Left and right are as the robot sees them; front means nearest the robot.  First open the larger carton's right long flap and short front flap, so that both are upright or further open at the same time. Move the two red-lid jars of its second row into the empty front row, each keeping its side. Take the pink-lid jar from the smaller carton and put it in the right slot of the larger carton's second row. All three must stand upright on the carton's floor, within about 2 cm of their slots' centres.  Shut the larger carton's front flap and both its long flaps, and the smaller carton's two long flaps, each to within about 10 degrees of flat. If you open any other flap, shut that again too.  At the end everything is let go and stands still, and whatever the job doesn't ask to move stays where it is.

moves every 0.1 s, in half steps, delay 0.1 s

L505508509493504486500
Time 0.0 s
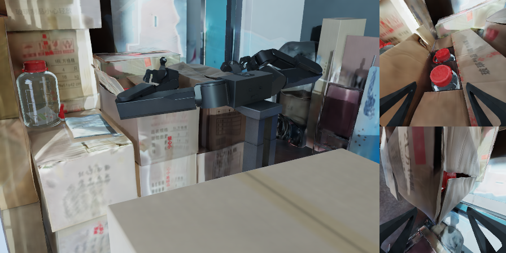C520 R573597721448562559461422549100e671587706 L447597681442534574581532549099e430596590

L510510519486510476500
L504496524489508475500
L505496528489508473500e500472510
L507494529489508473500e500468510
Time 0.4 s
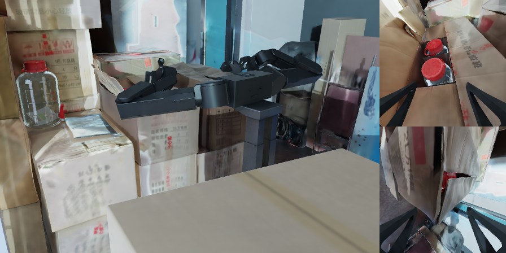C520 R573597721448562559461422549100e671587706 L451604684459557572591519537099e430595591

L500490526489506478500
L505506528487508471500
L504502529490508471500
L503508528486508470500e501480514
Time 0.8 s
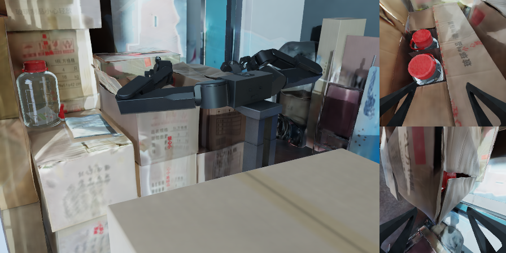C520 R573597721448562559461422549100e671587706 L453604689476570567595505529099e430592593

L503508528486506470500e501472514
L495498527488504477500
L503508531486506473500
L508520538486508470500
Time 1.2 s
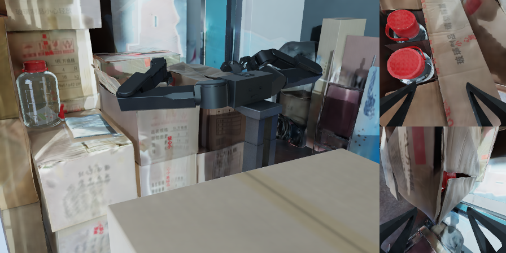C520 R573597721448562559461422549100e671587706 L455608693496581558596488523099e430590597

L509536539484508469500e504498532
L508554538491502480500e504498527
L502562533495496496500
L512550523
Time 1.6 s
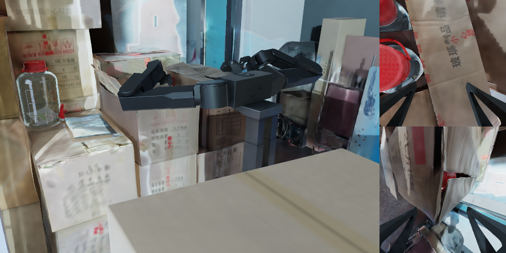C520 R573597721448562559461422549100e671587706 L457616699511584553594475521099e431592603

L534534525
L547514528
L544472526
L530442514e508446525
